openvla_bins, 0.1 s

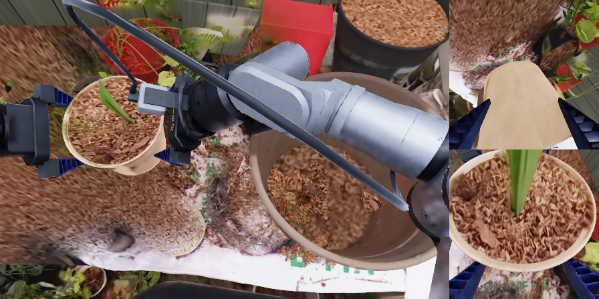R -129 -40 615, -71 19 68, 2 -96 29, 103. L -280 -33 623, 56 0 83, -10 -99 8, 103. Camera 812, 0 -45 -90

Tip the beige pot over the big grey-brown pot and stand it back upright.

125 130 130 127 128 128 255 125 130 130 127 128 129 255
